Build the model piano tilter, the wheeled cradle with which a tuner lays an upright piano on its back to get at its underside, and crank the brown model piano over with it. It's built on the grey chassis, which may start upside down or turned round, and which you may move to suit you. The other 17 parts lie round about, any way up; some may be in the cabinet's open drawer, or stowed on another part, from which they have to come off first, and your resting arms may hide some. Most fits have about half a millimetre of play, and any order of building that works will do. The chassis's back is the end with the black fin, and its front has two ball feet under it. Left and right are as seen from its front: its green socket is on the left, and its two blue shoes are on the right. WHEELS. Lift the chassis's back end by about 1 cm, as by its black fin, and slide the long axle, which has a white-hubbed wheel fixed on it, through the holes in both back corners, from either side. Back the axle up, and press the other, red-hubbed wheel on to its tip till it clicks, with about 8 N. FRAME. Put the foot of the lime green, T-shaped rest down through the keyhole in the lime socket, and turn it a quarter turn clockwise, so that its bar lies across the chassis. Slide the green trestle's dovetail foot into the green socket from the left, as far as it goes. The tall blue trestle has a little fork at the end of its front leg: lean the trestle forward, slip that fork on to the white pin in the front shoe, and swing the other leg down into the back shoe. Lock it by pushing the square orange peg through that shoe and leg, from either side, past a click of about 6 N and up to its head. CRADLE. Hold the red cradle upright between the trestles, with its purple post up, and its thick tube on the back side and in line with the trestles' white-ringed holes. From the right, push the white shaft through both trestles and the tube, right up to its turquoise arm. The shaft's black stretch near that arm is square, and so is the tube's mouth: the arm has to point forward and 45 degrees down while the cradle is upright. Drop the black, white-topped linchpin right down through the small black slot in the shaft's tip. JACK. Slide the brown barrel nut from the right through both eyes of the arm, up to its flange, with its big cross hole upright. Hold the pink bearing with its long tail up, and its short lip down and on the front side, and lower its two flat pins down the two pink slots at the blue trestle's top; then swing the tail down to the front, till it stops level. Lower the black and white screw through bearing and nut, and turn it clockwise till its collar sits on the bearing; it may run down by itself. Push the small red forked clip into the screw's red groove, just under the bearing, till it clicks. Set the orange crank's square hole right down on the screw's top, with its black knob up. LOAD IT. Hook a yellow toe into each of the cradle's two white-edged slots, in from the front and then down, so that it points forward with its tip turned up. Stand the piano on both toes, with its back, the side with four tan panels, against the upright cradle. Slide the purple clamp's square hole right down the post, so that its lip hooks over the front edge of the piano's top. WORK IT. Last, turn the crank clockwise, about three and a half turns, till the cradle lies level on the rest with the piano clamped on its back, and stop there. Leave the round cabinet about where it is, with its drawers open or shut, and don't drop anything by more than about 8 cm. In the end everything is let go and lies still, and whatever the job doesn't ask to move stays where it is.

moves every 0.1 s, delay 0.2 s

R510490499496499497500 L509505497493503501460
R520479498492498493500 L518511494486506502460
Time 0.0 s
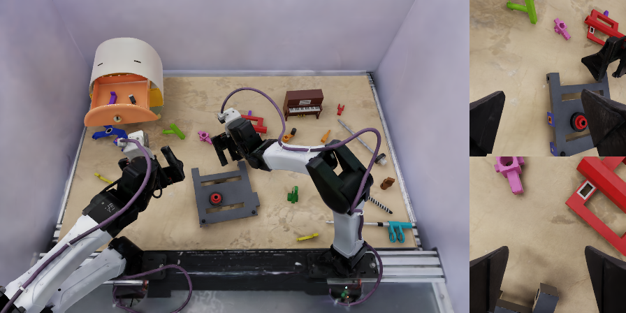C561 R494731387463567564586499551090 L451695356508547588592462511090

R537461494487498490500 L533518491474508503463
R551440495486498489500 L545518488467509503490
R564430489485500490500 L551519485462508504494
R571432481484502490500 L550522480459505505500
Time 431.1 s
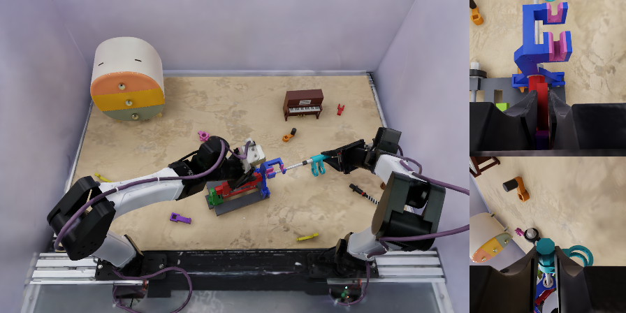C561 R571719378458570557523570432018 L517708352585547526532495405012

R491498495
R493498496
R496498497
R497499496
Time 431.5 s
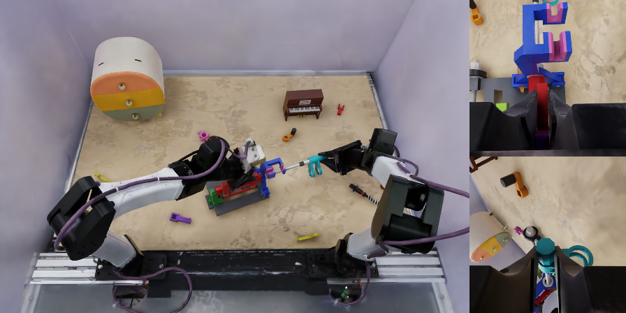C561 R569719378457570557523570432018 L517708352585547526532495405012

R497499496
R497499496
R497498498
R498498500
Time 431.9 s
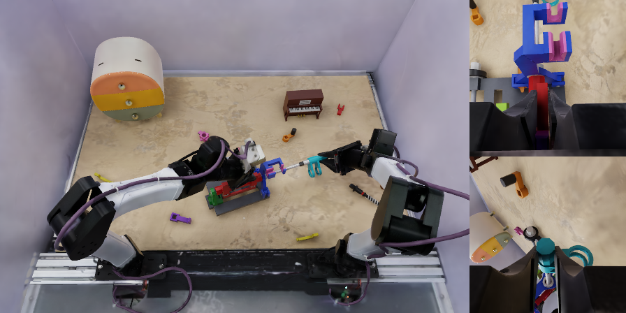C561 R569719377458570558522570432018 L517708352585547526532495405012

R499500500
hold
R495501498
R490500496
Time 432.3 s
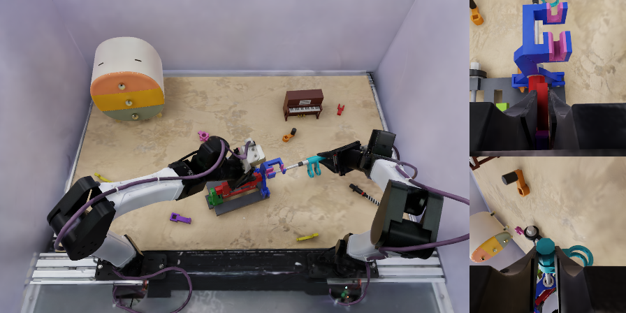C561 R568719377459570559523570433018 L517708352585547526532495405012

R482500493
R477499492
R474499492
R474500491
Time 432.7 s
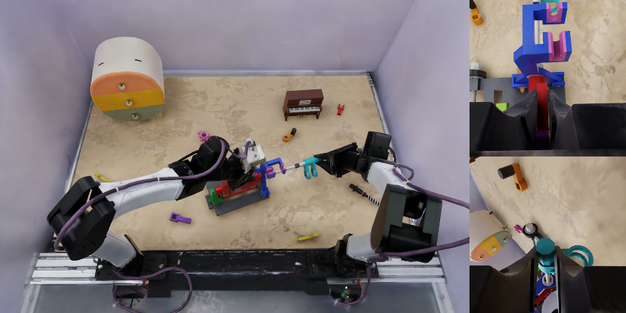C561 R563719375458569559523570433018 L517708352585547526531495405012

R474501491
R475502491
R476502492
R479502493
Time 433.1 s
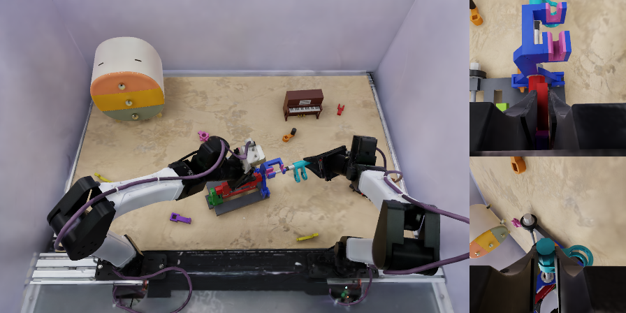C561 R555719372458569559523571433018 L517708352585547525531495405012

R483502495
R487502496
R491502497
R493502498
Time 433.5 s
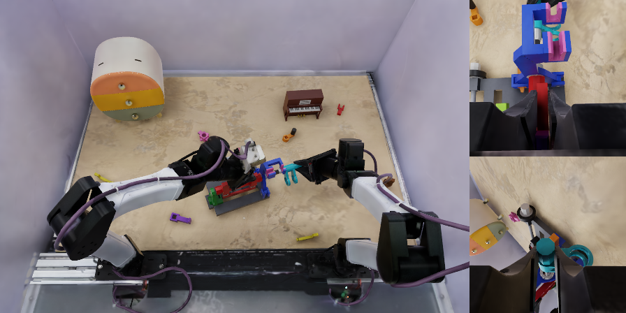C561 R547719369458569558524570433018 L517708352585547525531495405012

R493502498
R495502500
R495502500
R495501499
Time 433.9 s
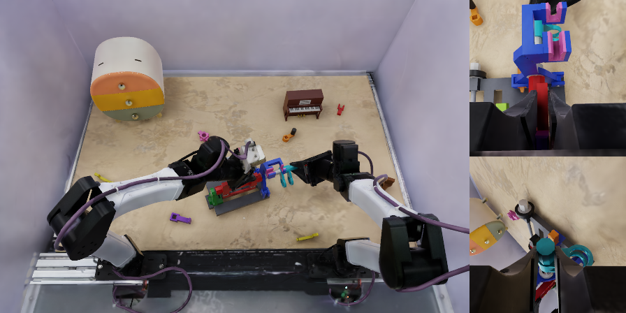C561 R545719368458570558523570433018 L517708352585547525531495405012

R496501500
R498501501
hold
R501501502
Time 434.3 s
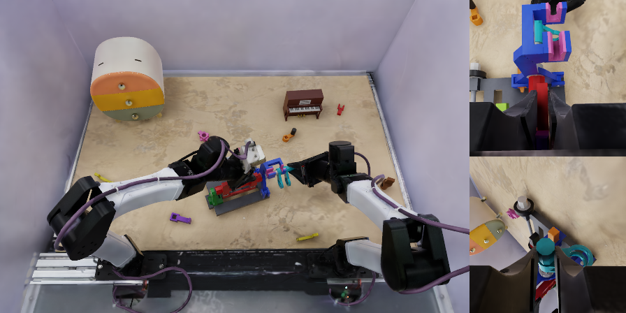C561 R543719367458570558523570432018 L517708352585547525531495405012

R501501502
R501501502
R501501502
R501501501
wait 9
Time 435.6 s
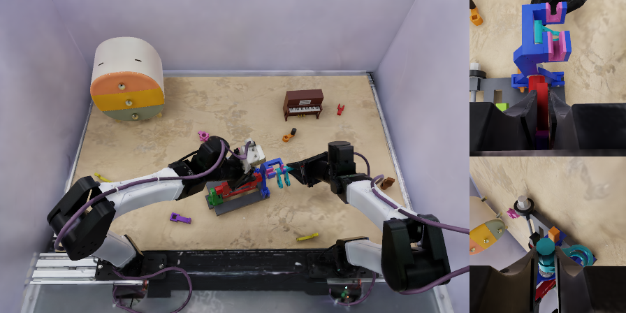C561 R542719367458570558523570432018 L517708352585547525531495405012

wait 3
R498501500500500501490
R495501498
R495500498
R493500497
R492500496
R493500496
R495500496
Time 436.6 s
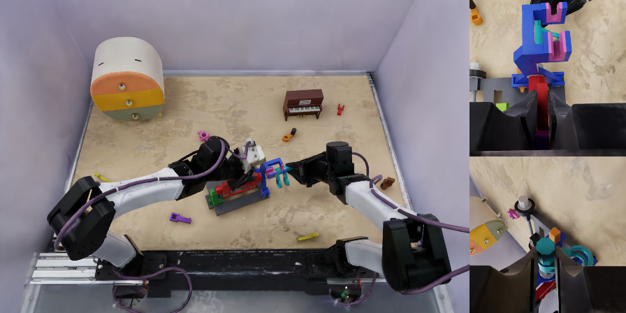C561 R542719368459569559523571433018 L517708352585547526532495405012

R496500496499499503490
R496500496498499503490
R496499495498499503490
R496499496498499503490
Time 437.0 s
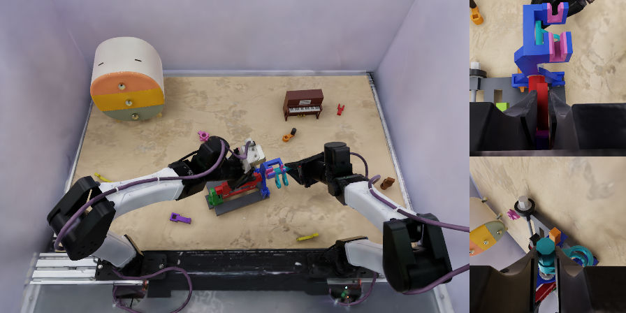C561 R541719368460569560523571433018 L517708352585547526532495405012

R497499496498499503490
R497499496498499503490
R497499496
R497500496
R497500496
R498499497
R498499497
R498500497
R498500497
R498500497
R498500497
R498500497
R497500497
R497500497
R497500497
R498500497
R498500498
R498500498
R498500498 L499499500500500500514
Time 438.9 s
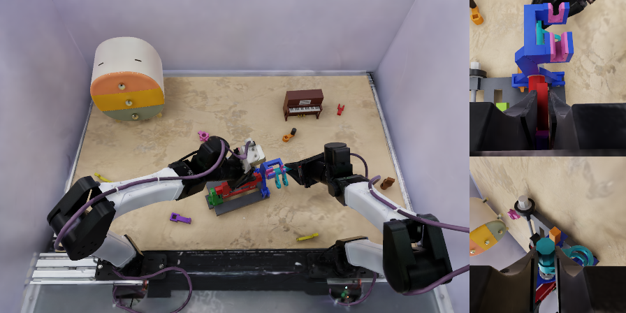C561 R541719367459569560522571433018 L517708352585547526532495405012

R498500498 L499499499
R498500498
L497504496498500502492
R501499503503499497490 L495507495496500503491
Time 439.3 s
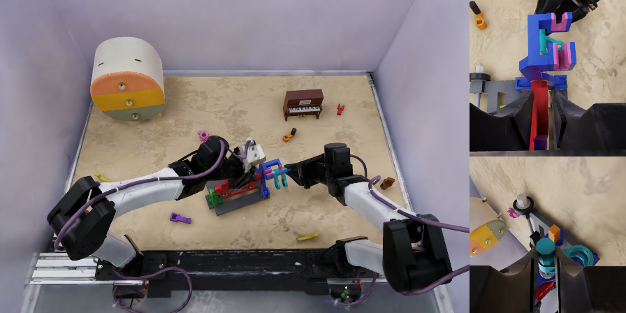C561 R540720367458570558520569431018 L518706353585544527532497405024

R501499503503499497490 L495508494495500504492
R502499503503499497490 L495508494495500504500
R502499503503499497490 L495508494495500504500
R502499503503499497490 L496506495496500502500
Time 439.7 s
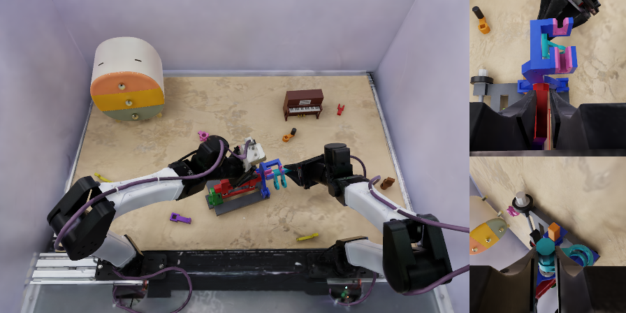C561 R540719366457570557519569430018 L518706353586544527532497405016

R502499503503500497490 L498503497
R502500503502500498490 L500500498
R502500502 L501499498
R502500502 L501498499
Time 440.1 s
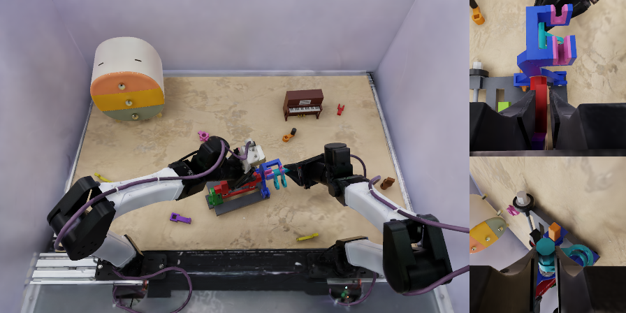C561 R540719366456569558521570432018 L517708352584547526532496405015

R502501502 L501497499
R502501502 L501497500
R502501502 L501498499
R502501502
